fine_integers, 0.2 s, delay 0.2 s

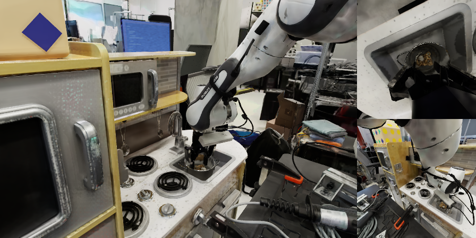R 646 -227 42, 0 1 -100, 33 94 1, 64. Camera 221 402 533, 61 -70 -35, -74 -67 4
64588,-22675,4172,5281,30937,110,6403

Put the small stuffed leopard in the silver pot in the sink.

64085,-22579,14368,5349,31023,126,6366
